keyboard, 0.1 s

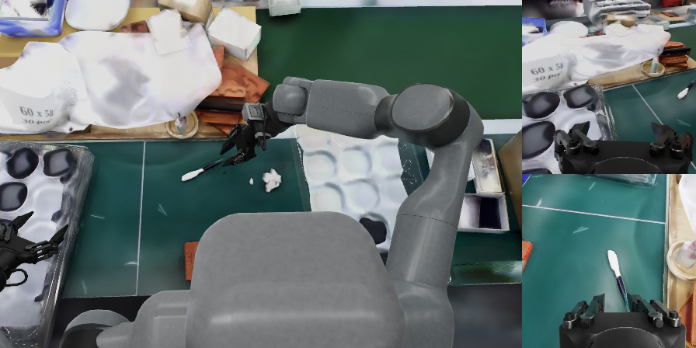R -85 1169 458, -55 83 -13, -24 0 97, 34. L -469 1068 268, 30 56 77, 94 -2 -35, 89. Camera 1239, 1 94 34, 100 -1 0

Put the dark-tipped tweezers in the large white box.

R> a14 f9 s2
